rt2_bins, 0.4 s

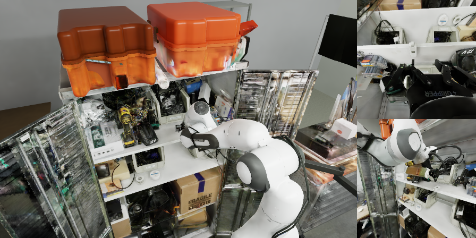R 676 -36 69, 61 -9 -78, 16 99 0, 69. Camera -259 491 868, 73 -38 -56, -46 -89 0

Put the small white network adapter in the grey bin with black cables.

0 128 113 113 129 130 131 95
